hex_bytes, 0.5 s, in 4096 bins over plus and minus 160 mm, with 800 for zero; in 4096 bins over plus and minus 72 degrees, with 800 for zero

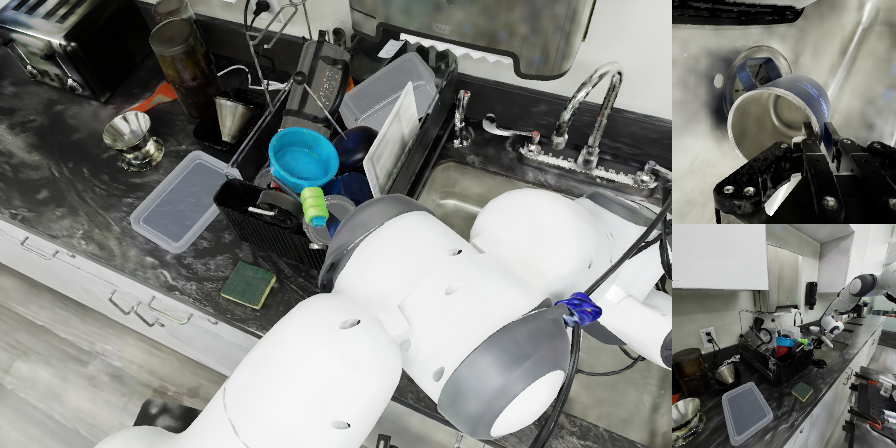R 283 951 479, -14 71 69, -15 -71 69, 15. Camera 1046, -12 83 54, 99 14 0

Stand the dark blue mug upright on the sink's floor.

8039A37907FC8007FDFFD
